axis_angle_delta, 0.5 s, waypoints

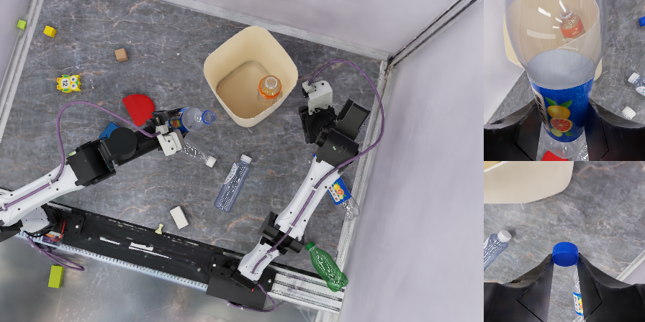R 462 -360 228, 44 41 -80, 61 -79 -7, 29. L 370 -55 306, 66 -69 -31, -75 -56 -34, 45. Camera 245 -237 1382, 6 2 -100, 27 -96 0

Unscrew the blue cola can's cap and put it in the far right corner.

right position: 4.2 -5.2 -4.5; rotation: -0.14 0.09 -0.99 20.2; gripper: 0.0
left position: 3.7 -2.9 5.8; rotation: -0.99 0.02 0.15 10.2; gripper: 0.0
